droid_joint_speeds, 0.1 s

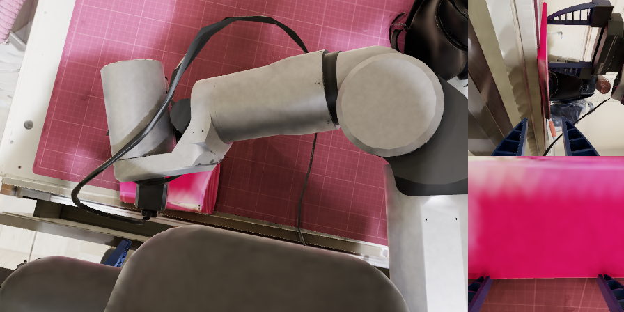R joints -107 -11 95 -94 95 -66 14, 261 104 16, 8 0 -100, -7 100 0, 95. L joints 47 34 -45 -88 15 -69 21, 77 136 4, 93 -38 0, 0 0 100, 31. Camera 141 5 840, 14 -1 -99, 19 -98 4

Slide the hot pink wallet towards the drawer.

[0.14, -0.04, -0.10, -0.40, 0.33, -0.07, -0.38, 0.06, 0.00, 0.00, 0.00, 0.00, 0.00, 0.00, 0.00, 0.70]
